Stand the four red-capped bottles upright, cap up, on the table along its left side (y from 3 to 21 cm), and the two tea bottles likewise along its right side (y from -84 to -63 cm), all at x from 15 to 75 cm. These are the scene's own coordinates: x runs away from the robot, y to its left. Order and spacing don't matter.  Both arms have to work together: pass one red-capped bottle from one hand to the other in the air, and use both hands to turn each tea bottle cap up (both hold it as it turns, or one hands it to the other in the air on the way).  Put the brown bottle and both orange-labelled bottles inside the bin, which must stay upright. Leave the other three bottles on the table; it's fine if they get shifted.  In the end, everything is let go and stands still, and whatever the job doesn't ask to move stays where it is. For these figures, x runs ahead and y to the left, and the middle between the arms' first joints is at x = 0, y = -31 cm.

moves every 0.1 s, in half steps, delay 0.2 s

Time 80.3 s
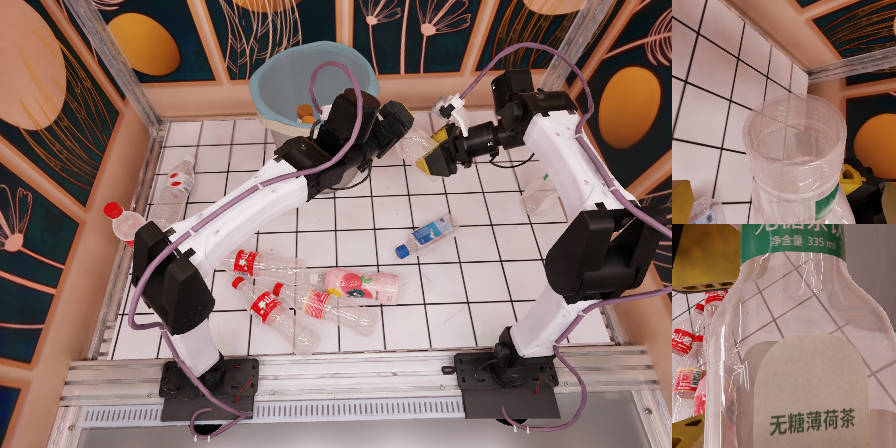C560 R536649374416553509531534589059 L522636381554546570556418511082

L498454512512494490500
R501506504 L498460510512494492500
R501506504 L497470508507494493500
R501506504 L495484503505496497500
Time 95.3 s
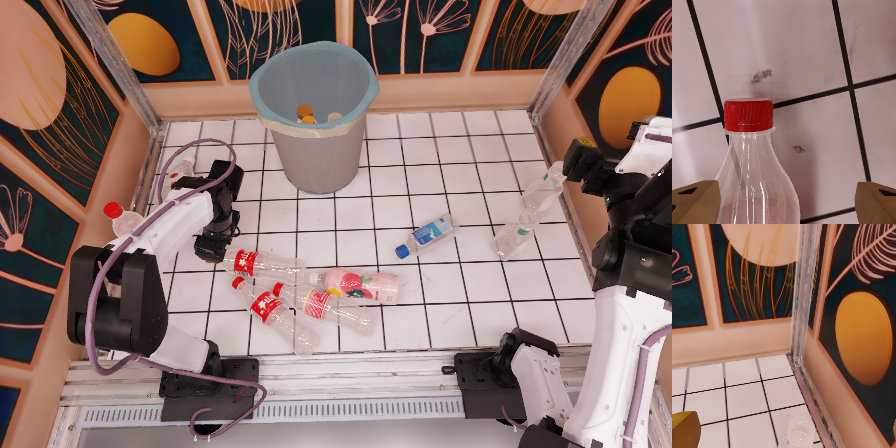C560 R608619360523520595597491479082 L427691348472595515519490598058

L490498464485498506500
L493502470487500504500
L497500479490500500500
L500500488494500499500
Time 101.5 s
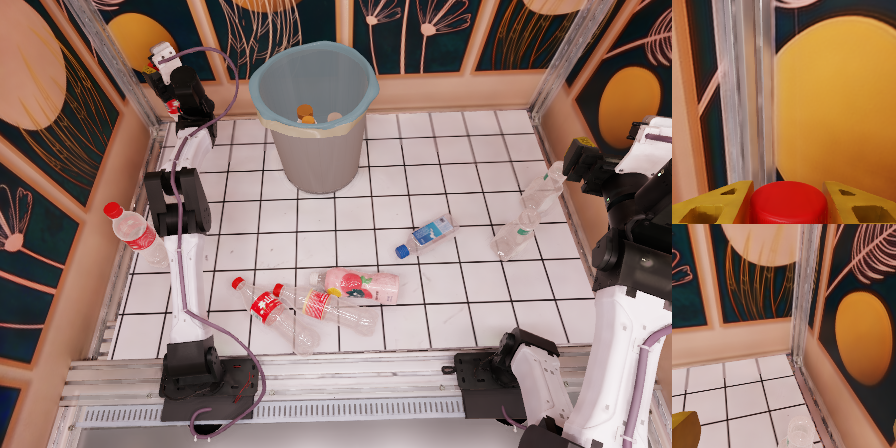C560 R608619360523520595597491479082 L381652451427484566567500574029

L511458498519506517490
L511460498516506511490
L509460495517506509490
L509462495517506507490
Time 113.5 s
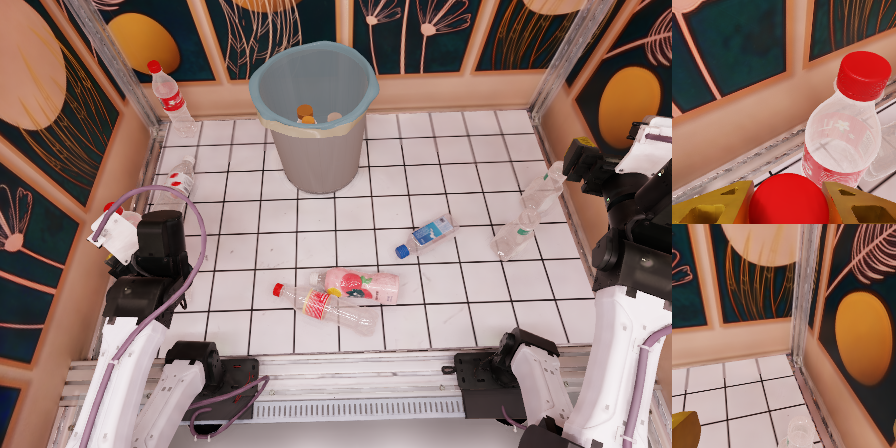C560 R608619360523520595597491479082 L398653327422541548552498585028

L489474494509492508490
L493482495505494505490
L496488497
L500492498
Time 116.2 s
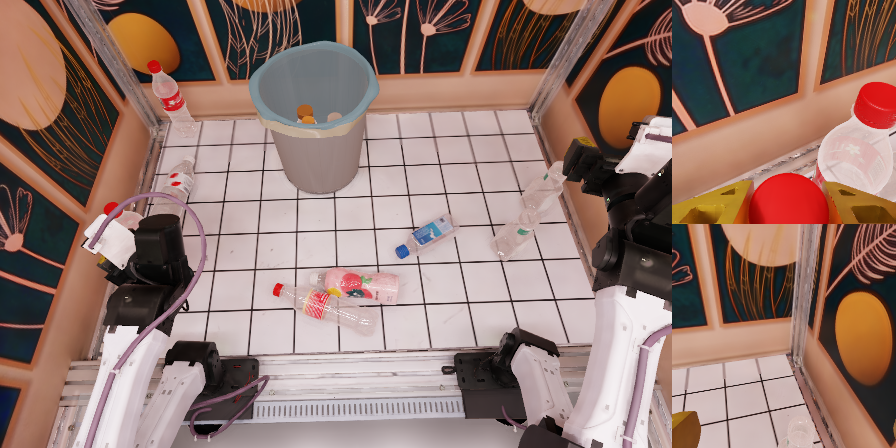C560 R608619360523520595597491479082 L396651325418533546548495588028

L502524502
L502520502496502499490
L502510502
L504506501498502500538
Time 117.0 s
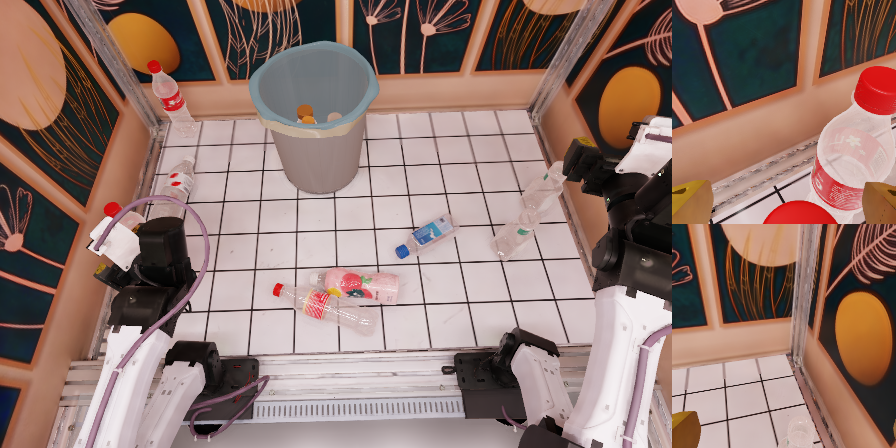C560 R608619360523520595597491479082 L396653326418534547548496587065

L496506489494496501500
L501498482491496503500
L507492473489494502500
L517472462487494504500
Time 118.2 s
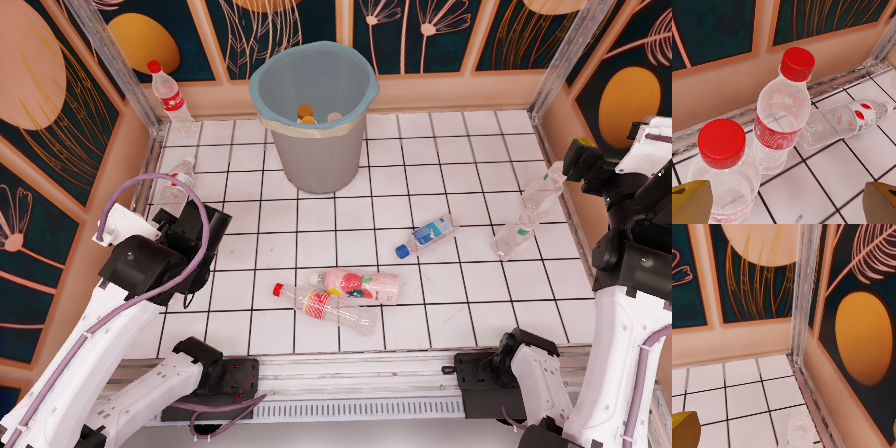C560 R608619360523520595597491479082 L414642326434550555549473583065

L623614491437508416495
L631630494429514419495
L633630494429514419500
L631630496433516418500
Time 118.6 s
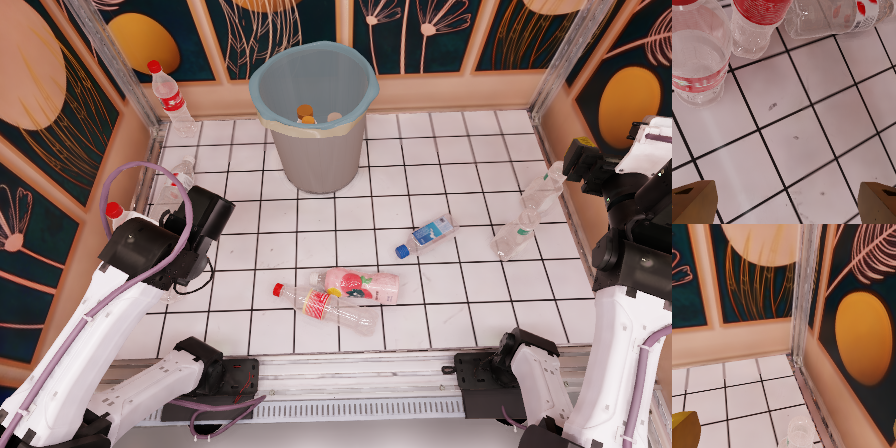C560 R608619360523520595597491479082 L429654326464582545537468587060

L626628497437518416500
L611614493444516422500
L599600490450514425500
L577572487462512439500
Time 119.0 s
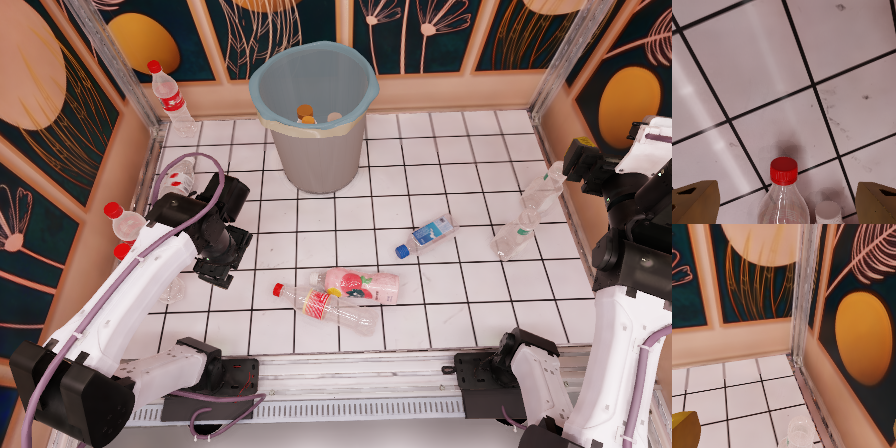C560 R608619360523520595597491479082 L445676328500599514531487594059

L557552485472510451500
L537524486481508468500
L523510486487504480500
L513502486488502488500
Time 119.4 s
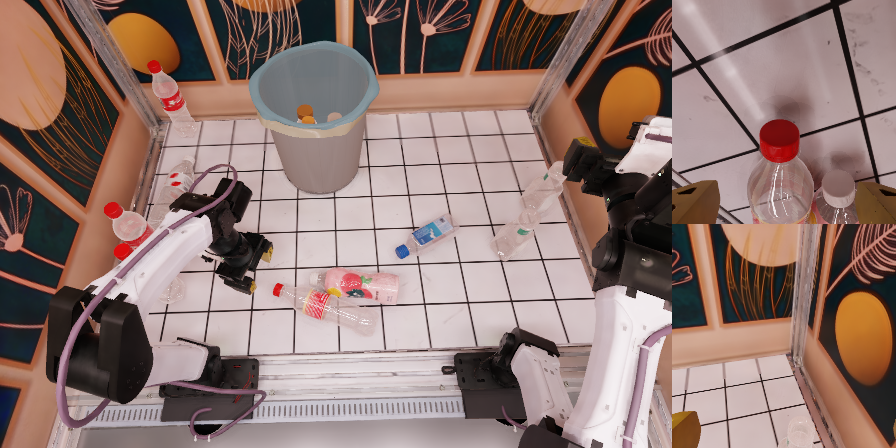C560 R608619360523520595597491479082 L455689328528596497533494594059

L505502483489502494500
L501504480487502496500
L499504480486502498500
L497504479486500498500
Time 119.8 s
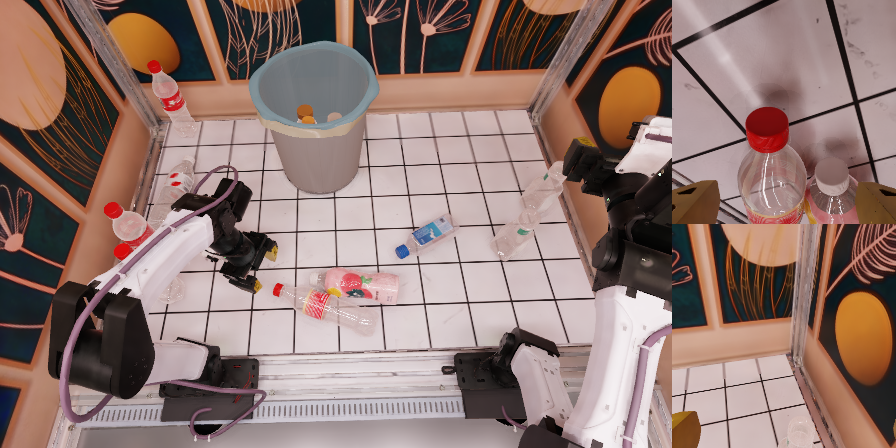C560 R608619360523520595597491479082 L458690329533594497533491594059

L497502479488500500500
L497500481490500500500
L497500483492500501500
L498500489
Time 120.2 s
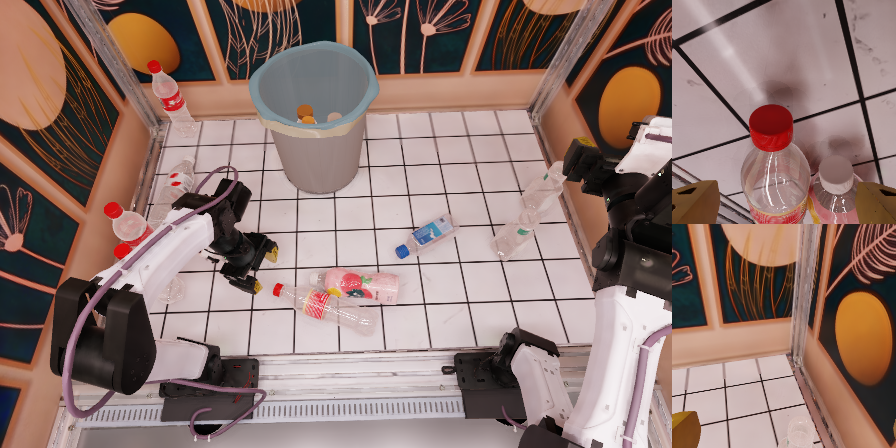C560 R608619360523520595597491479082 L458690328534594494534493594059

L499500496
hold
hold
hold
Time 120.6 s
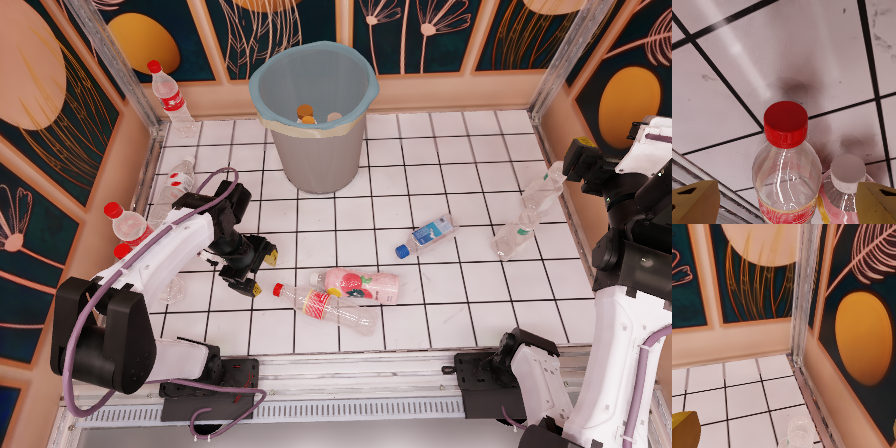C560 R608619360523520595597491479082 L458690326534594491534496594059

hold
L512524510506498499500
L523548518511498498500
L533574512508498499500
L539582511508498499500
L534570512508496499500
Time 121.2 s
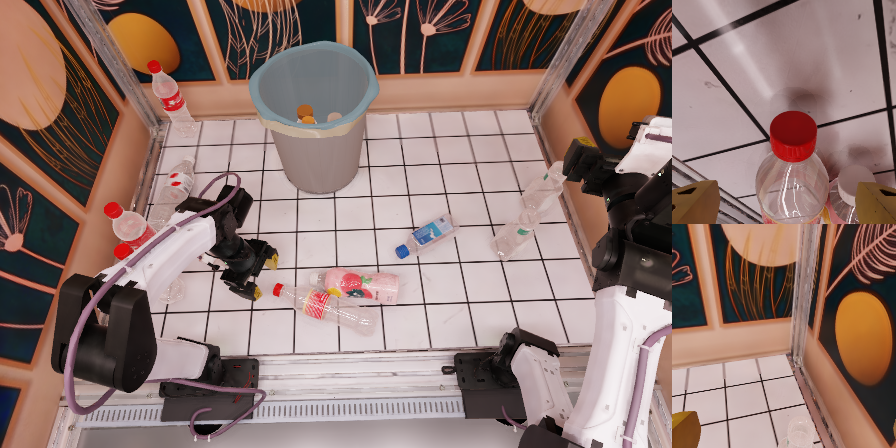C560 R608619360523520595597491479082 L458695325534594490534498594059

L528556515511496498500
L523534522513494498500
L518518523513496498500
L514508523511496498500
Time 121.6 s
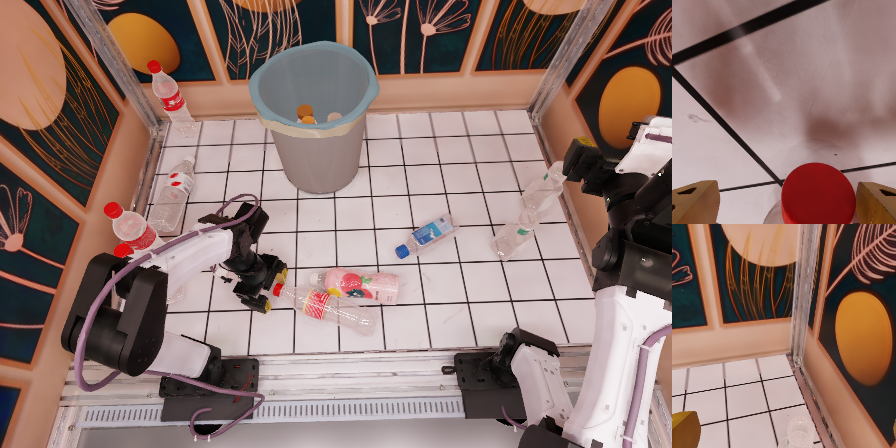C560 R608619360523520595597491479082 L461706322533594486534502594059

L511504520511498498500
L509504516509498497500
L510504514508498499500
L510504514506498499493
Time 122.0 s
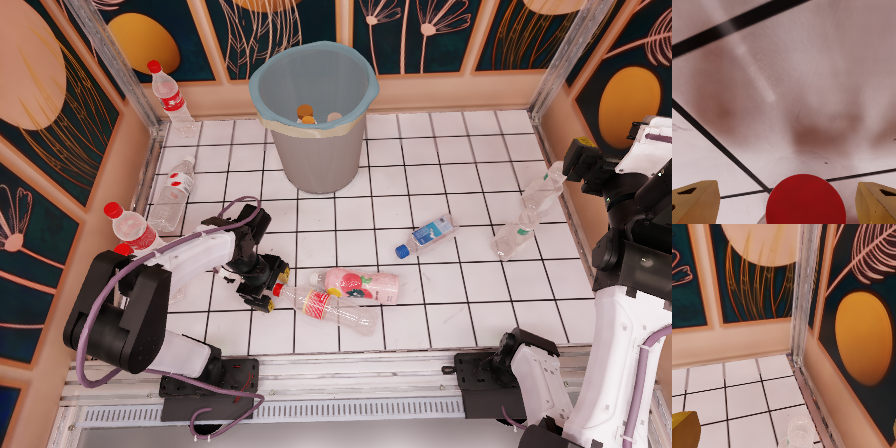C560 R608619360523520595597491479082 L462707323533594489533500594059

L509504510506500499493
L505504509504500499486
L501504504502500500486
L500502500500500502486
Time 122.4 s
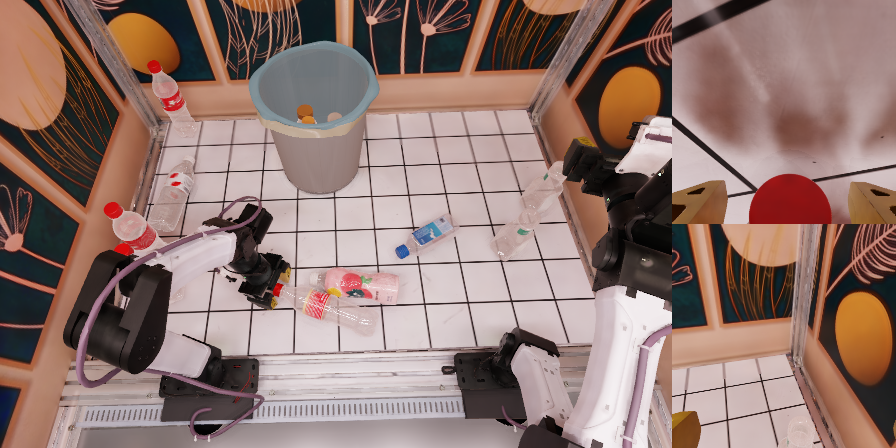C560 R608619360523520595597491479082 L463707324534594491533497594050

L497500493498500502486
L495488491496500501486
L494476489495500503486
L494450489495502503486
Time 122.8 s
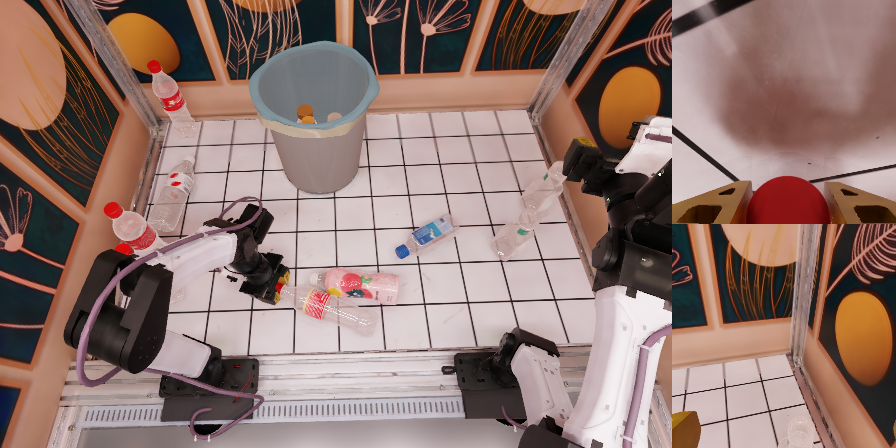C560 R608619360523520595597491479082 L464708325534594492532496595029

L491422490497502504486
L481382519520508501493
L467356537538514502493
L440340557559518510493
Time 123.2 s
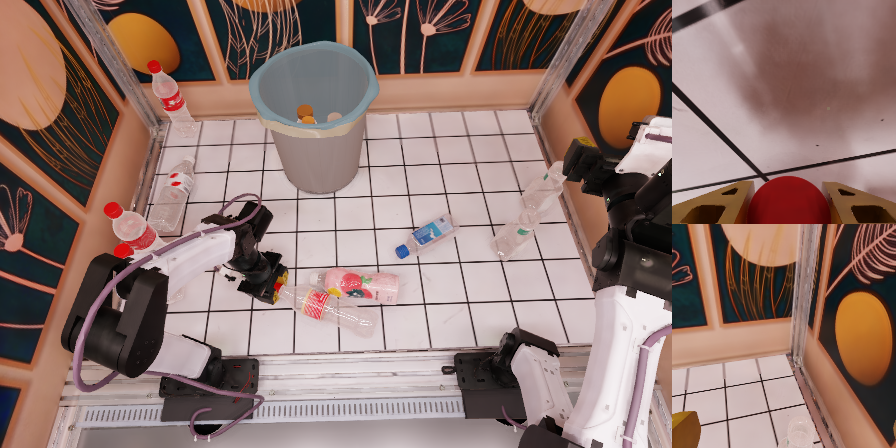C560 R608619360523520595597491479082 L463703324534594491533498594028

L417334571572516518490
L393332581585516535490
L380330587595514549490
L365336591596510569490
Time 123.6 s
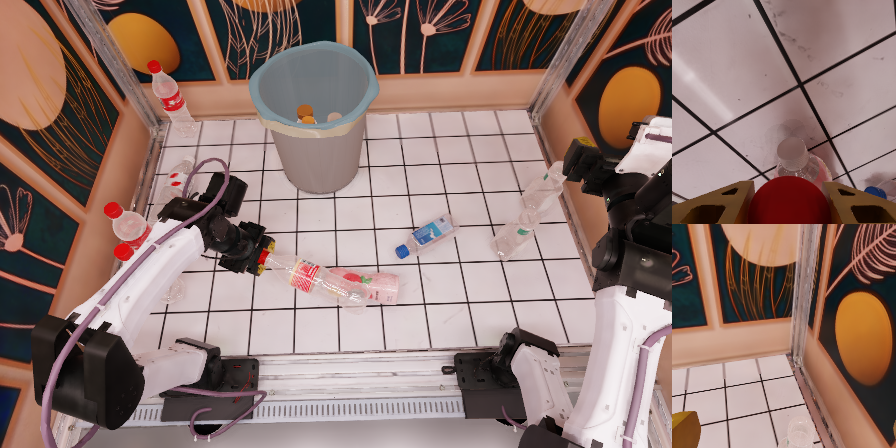C560 R608619360523520595597491479082 L457679335534592519537468587028

L352340594595506585490
L345354601586498602490
L340358607582492613490
L343374601569482621490
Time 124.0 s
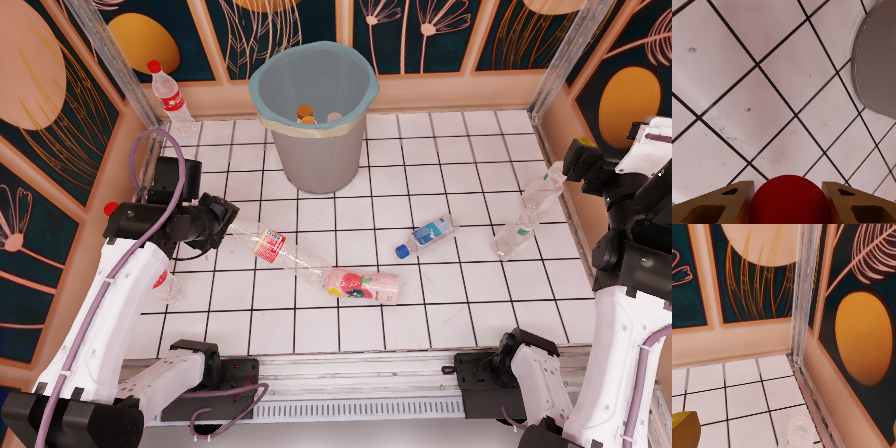C560 R608619360523520595597491479082 L440659346511583555552448568028

L343390589556470623490
L355430565537462614490
L368456549523456603490
L395474533514460582490
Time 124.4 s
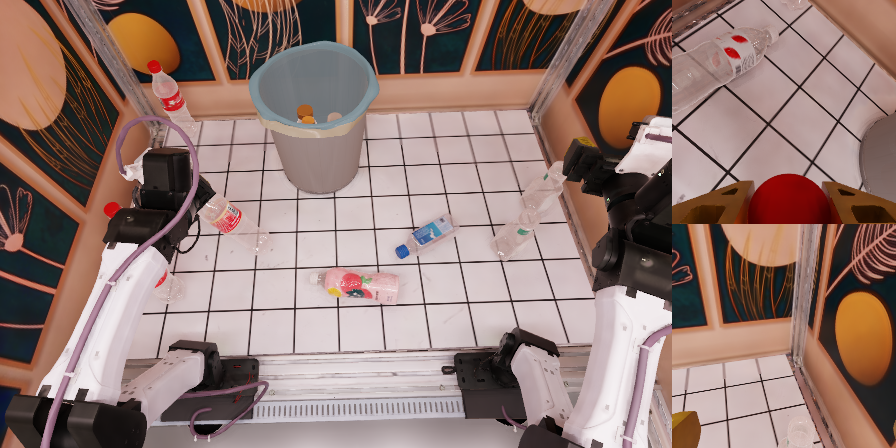C560 R608619360523520595597491479082 L422650359470561574574466558028

L418474518511466565490
L441456510515474543490
L459454503513480529490
L469456501513486518490
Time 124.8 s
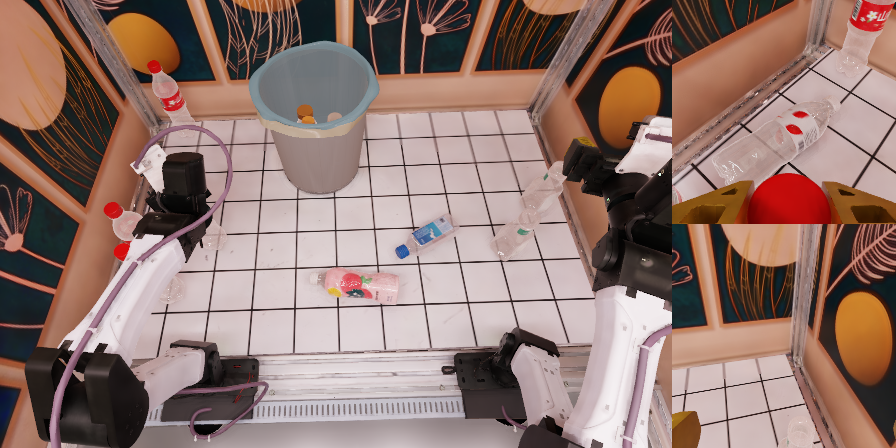C560 R608619360523520595597491479082 L410654364442545568574494567028

L476460498512488512490
L480464499512490510490
L480466499512490510490
L482470499511492508490
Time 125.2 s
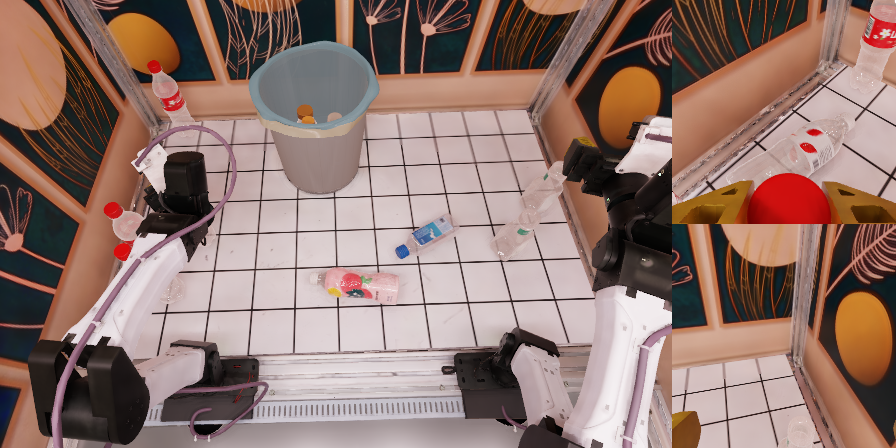C560 R608619360523520595597491479082 L408653364437540567572498569028

L488478498507494505490
L492486497506496503490
L498492498
L500494498
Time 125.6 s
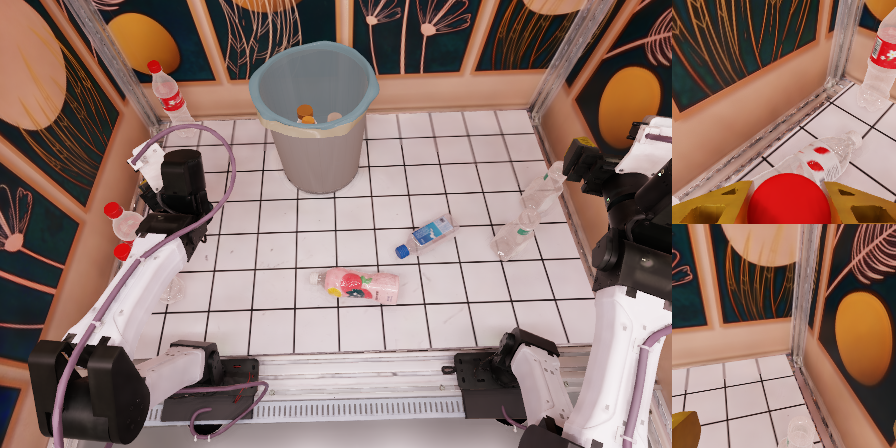C560 R608619360523520595597491479082 L406650365433535566570498572028

hold
hold
hold
L500504498
L500510500500502498490
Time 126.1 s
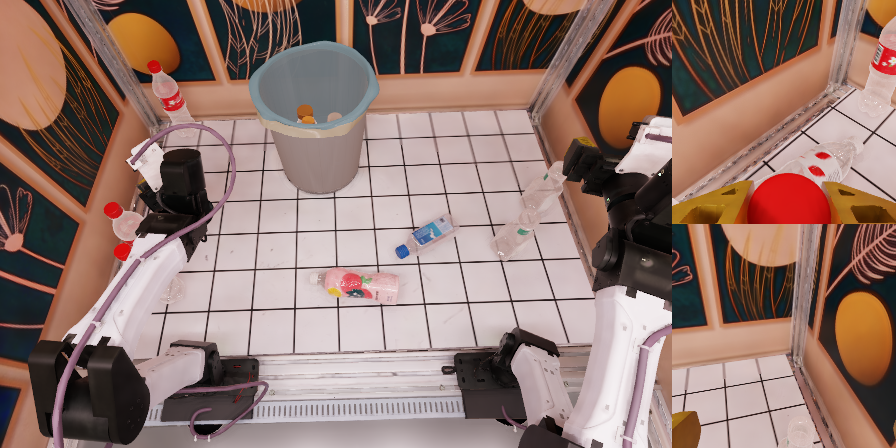C560 R608619360523520595597491479082 L406649364433534566569498572028

L500518500
L500522500
L502522500
L502518502501502496490
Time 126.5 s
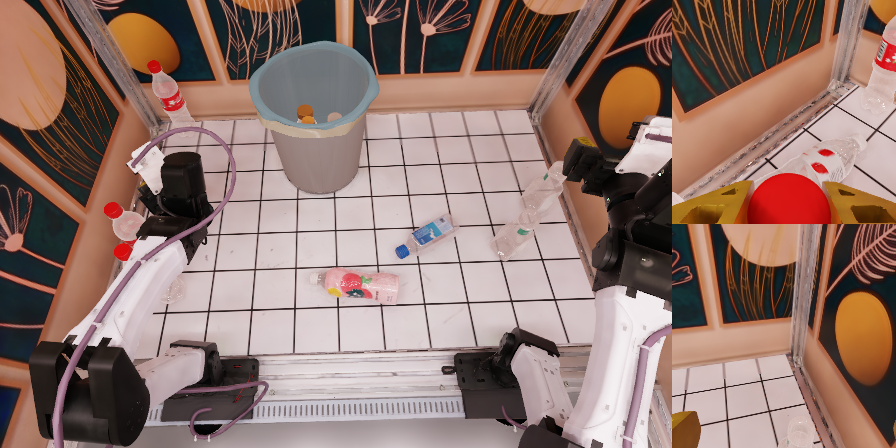C560 R608619360523520595597491479082 L405651364432534565569498572028

L501508504
L501504504
L503504505
L503504505
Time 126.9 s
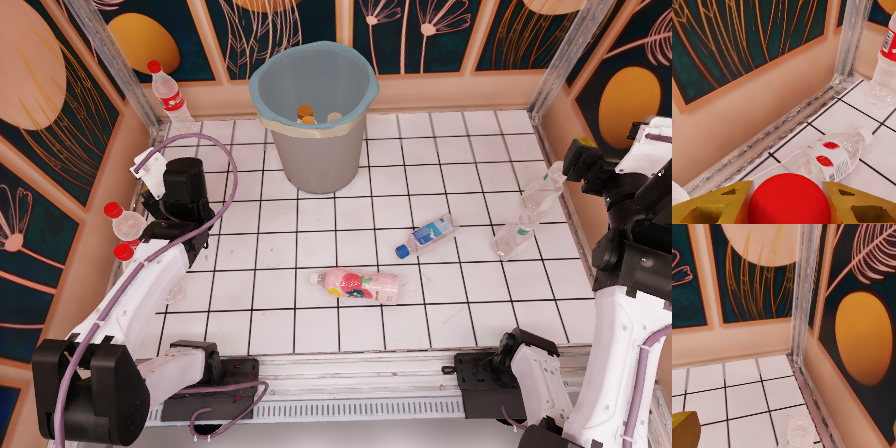C560 R608619360523520595597491479082 L405653363432535565569499573028

L503504505
L503504505
L505504505
L505504505
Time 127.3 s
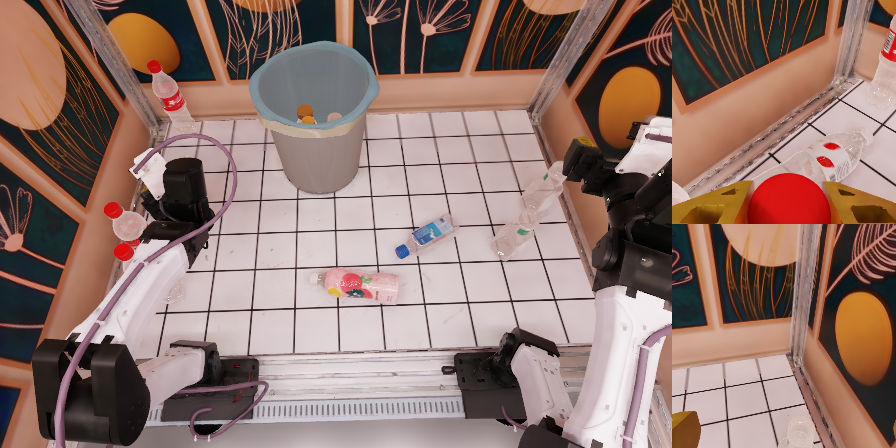C560 R608619360523520595597491479082 L405654363432534565568499573028

L506502503500502498539
L506502503500502498539
L504502501500502498523
hold
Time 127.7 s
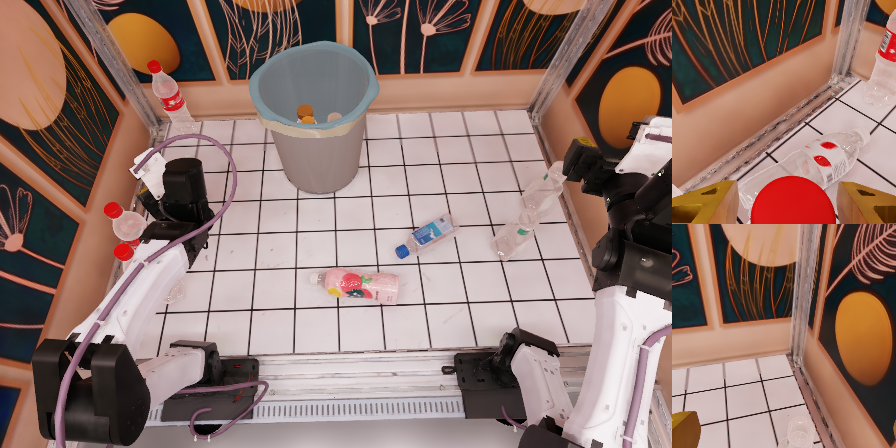C560 R608619360523520595597491479082 L405654363433535565569498572054

L502502498498500500500
L501504496
L504492487
L508480477498498502500
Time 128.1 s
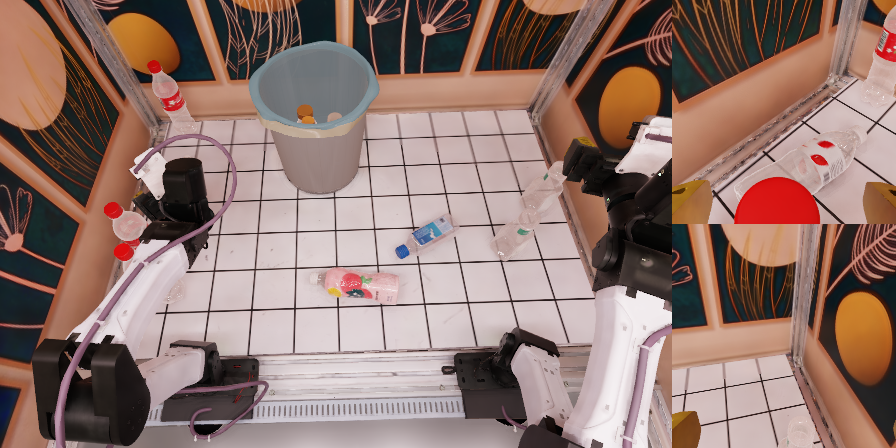C560 R608619360523520595597491479082 L405654364434535566570497572066

L516466466495496503500
L523458459491496503500
L535436461493498503500
L539416460498498502500
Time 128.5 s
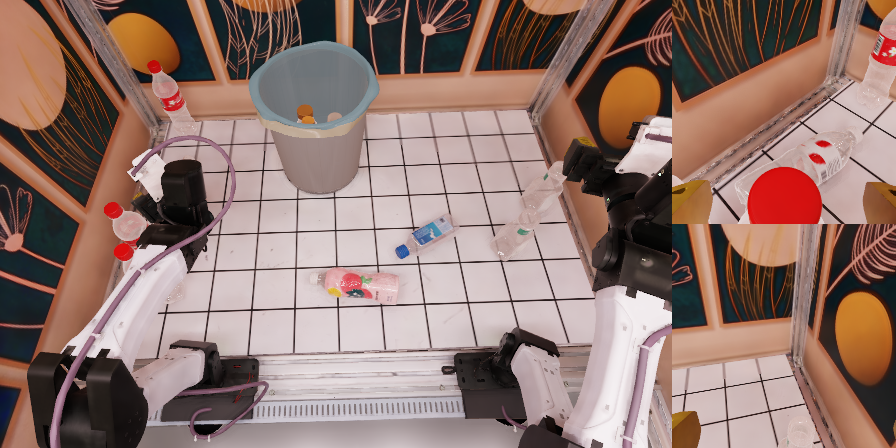C560 R608619360523520595597491479082 L407652361435535567570495571066

L518408465505500497500
L492412466509500493500
L460420471511502494512
L450422481513506494512
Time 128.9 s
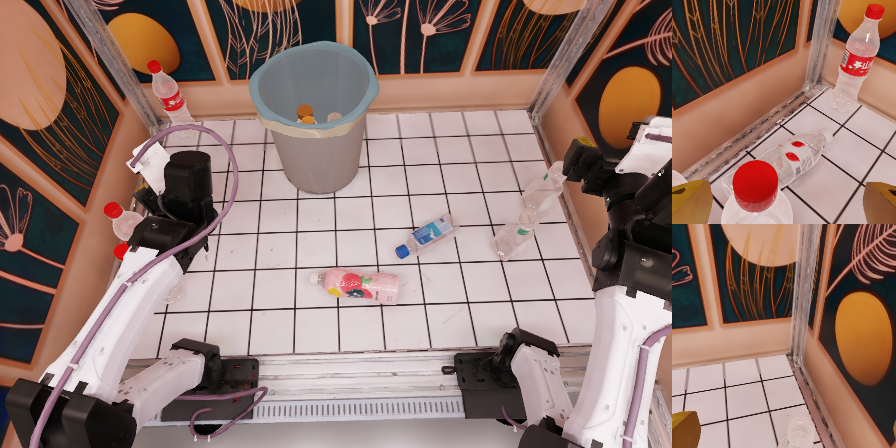C560 R608619360523520595597491479082 L414639358439533572573490568066

L449428489512510500519
L456432497510516504513
L469442503509516508506
L479446506509514510500
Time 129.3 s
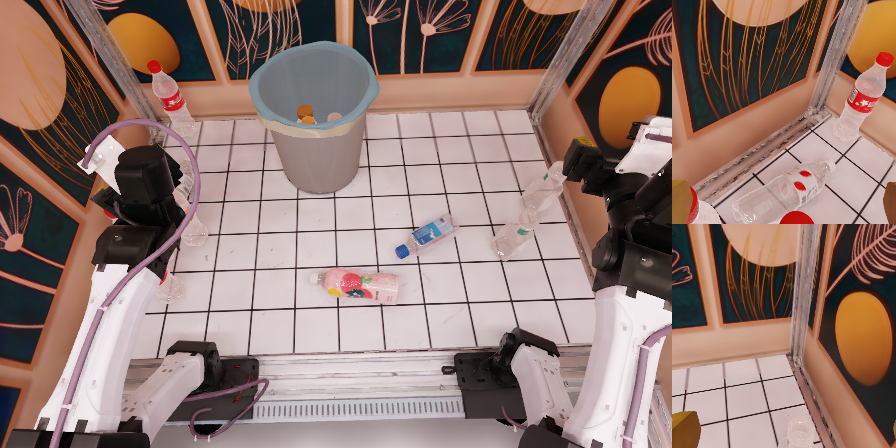C560 R608619360523520595597491479082 L404629353437530572570481569086

L494454509509514510500
L502458511507512507500
L505462507507508507500
L503464505505506505500
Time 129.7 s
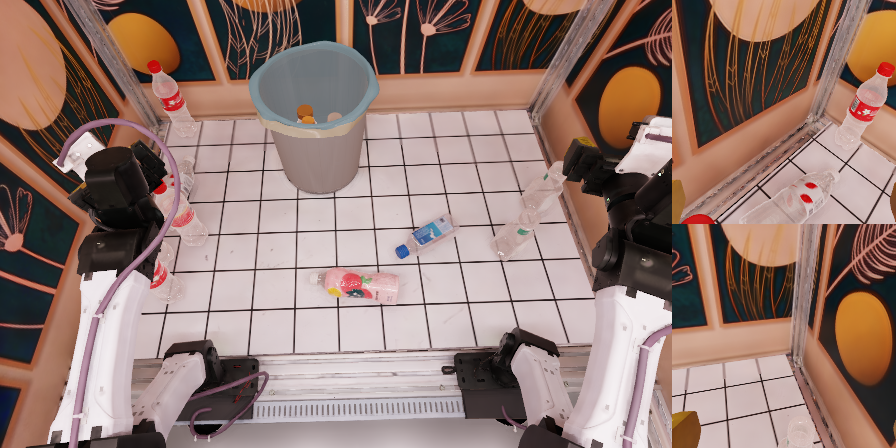C560 R608619360523520595597491479082 L399626353440528575573481566090

L501464504507504505500
L501464504507504505500
L500470502505502505500
L500480502
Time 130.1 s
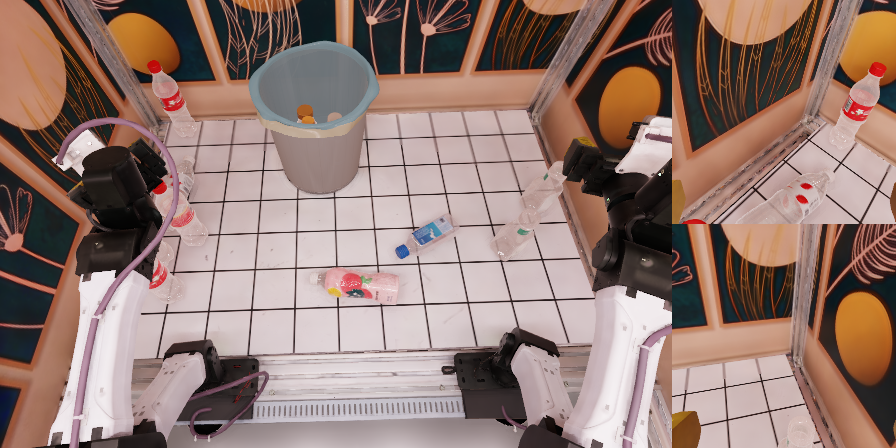C560 R608619360523520595597491479082 L400625353442527576575481564090

L498490500
hold
hold
hold
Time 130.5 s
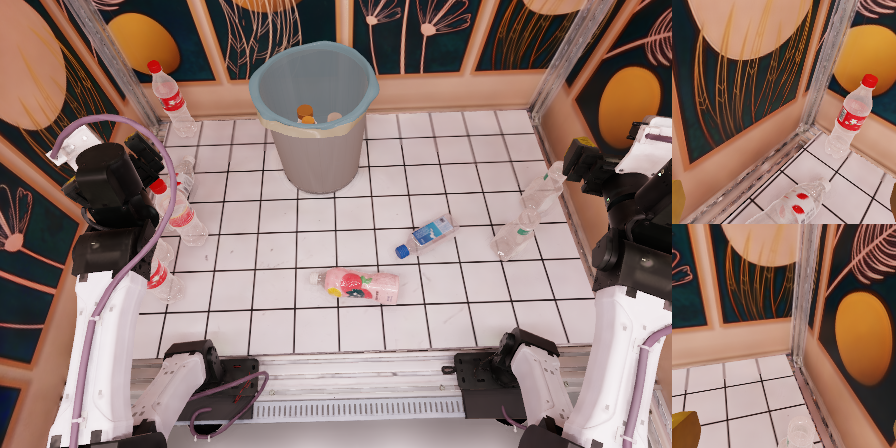C560 R608619360523520595597491479082 L400621354442525577575481563090

hold
hold
hold
hold
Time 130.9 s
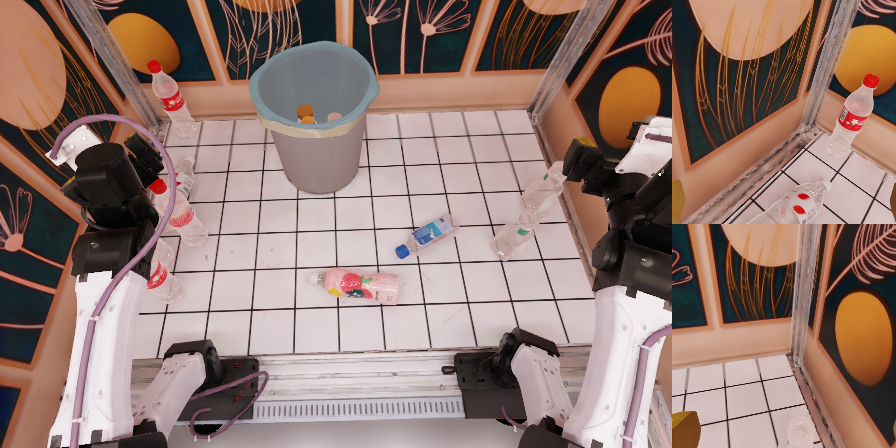C560 R608619360523520595597491479082 L400621353441525577575481563090

hold
hold
hold
hold
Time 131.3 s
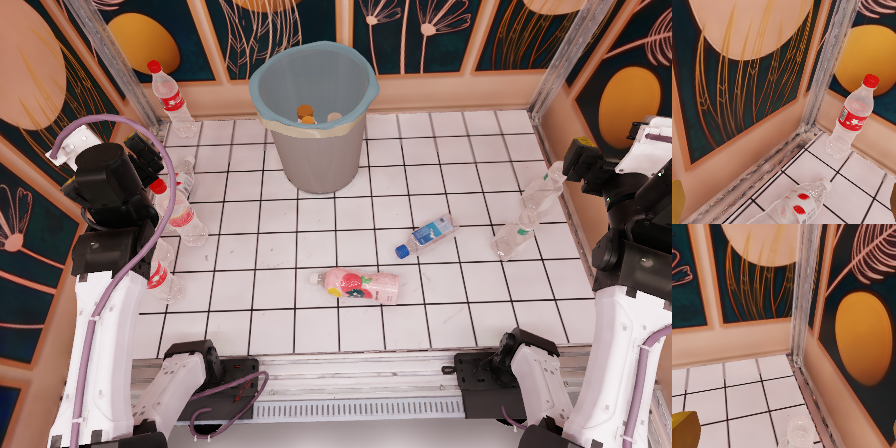C560 R608619360523520595597491479082 L400621353441525577575481563090

hold
hold
hold
